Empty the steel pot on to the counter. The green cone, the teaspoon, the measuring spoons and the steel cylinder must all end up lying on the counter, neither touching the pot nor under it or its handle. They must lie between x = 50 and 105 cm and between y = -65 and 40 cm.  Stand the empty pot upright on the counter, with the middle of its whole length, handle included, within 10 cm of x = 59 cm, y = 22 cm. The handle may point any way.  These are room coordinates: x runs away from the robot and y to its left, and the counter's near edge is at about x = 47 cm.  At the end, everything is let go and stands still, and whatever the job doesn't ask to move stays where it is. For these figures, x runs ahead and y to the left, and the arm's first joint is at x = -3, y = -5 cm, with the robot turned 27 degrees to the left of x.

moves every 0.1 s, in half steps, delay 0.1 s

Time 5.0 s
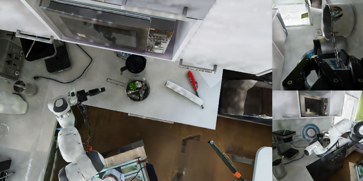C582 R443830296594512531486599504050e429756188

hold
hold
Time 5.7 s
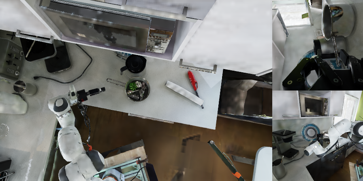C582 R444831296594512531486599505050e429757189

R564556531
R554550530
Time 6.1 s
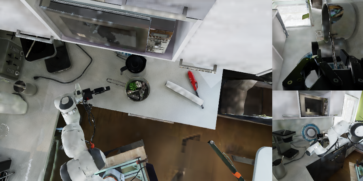C582 R453837300595510530488599505050e431760192

R554540530497498506500
R561536532497498506500
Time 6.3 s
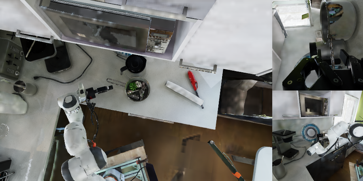C582 R458839302595510530488599505050e432761194

R565536533499498507500
R549530526499496507500
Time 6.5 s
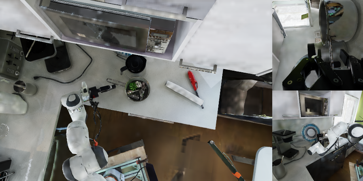C582 R462841303595510530489599504050e433761195

R548526525500496506500
R545522522500496506500
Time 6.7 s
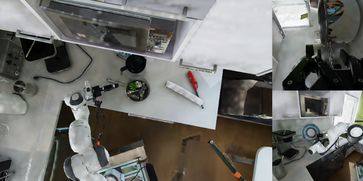C582 R466842305595510530488599505050e434762196

R542520522499498507482
R543520521499498507482
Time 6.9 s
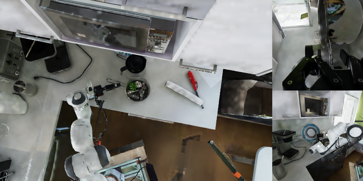C582 R469843306595509530489599505048e435762196

R530516517499498507485
R518516513497496506495
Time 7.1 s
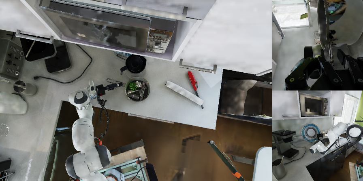C582 R472843307595510530488599505032e436763197

R507514510497496506468
R502514507497496506468
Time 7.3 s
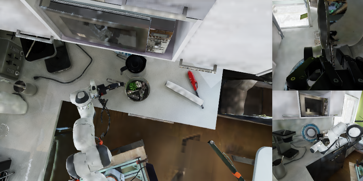C582 R472843307595510530488599505029e436763197

R502512507497496506471
R502512507497498506481
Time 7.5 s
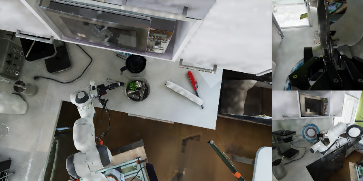C582 R472844307595510530488599505011e436763197

R504510504499498504490
R506508503
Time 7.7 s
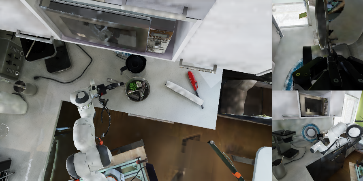C582 R472844308595511531487599505005e436763197

R504508501
R504508501
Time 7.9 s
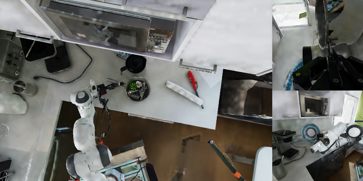C582 R472844308595511531487599505005e436763197

R501508501
R500508500
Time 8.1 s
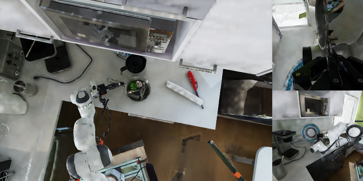C582 R473844308595511531487599505005e437763197

R499508499
R499508499
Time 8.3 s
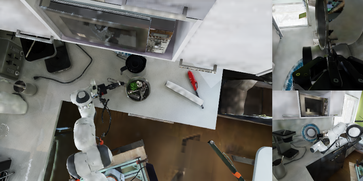C582 R473844308595511531487599505005e437763197

R498496496
R500484492
R499472486
R499458480
R499458480
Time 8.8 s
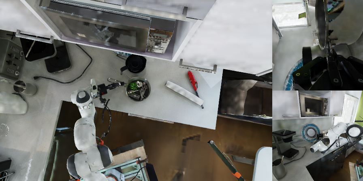C582 R473844308594512531486599504005e437762196

R498458482
R498460482
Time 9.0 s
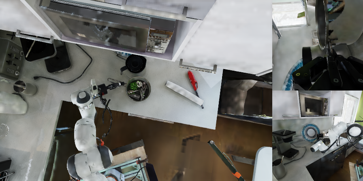C582 R473844308594513532485599504005e438761196

R496460483
R496460483
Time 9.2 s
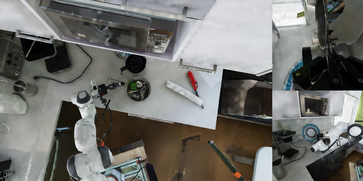C582 R473844308594514532484599504005e438761196

R496460483
R496460483
R499462483
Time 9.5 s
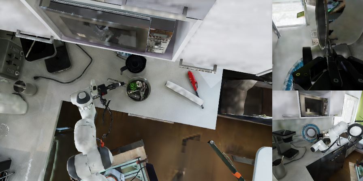C582 R473843307594514532484599504005e438760195

R501468487
R504476490497502494496
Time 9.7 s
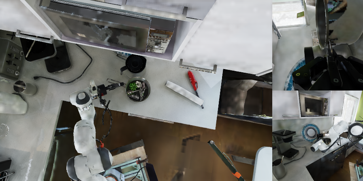C582 R472841306594514532483598505005e438759193

R503486494497502494496
R501494496
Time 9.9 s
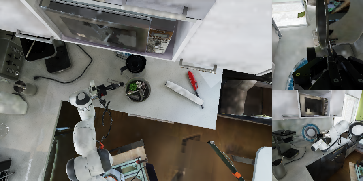C582 R473839306594514532484599504005e438758193

hold
hold
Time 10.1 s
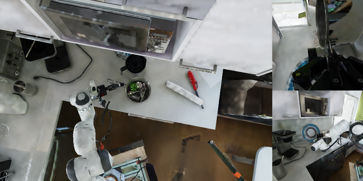C582 R473839305594513532485599503005e438758192

R499502504
R499502504
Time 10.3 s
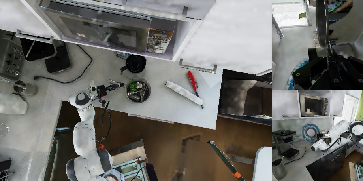C582 R473839305594513532485599503005e438758192

R500502506
R500502506
